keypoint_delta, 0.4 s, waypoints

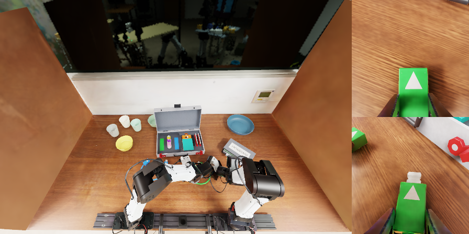R 171 862 356, -73 50 47, 54 -1 84, 26. L 42 859 331, -19 84 51, 94 0 34, 24. Camera 878, -2 74 68, 100 2 0

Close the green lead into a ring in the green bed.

R495500491498502504522503521 L499500500479499492524500508
